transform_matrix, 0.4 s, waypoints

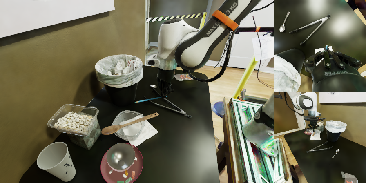R 448 -1 192, 0 -2 -100, -65 76 -2, 6. Camera 349 532 630, 33 -72 -61, -92 -40 -3
matrix: -0.759 -0.651 0.000 0.448 -0.651 0.759 -0.023 -0.001 0.015 -0.017 -1.000 0.192; gripper: 0.006

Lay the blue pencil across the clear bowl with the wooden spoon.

matrix: -0.701 -0.711 -0.051 0.544 -0.710 0.703 -0.050 0.085 0.072 0.001 -0.997 0.158; gripper: 0.000
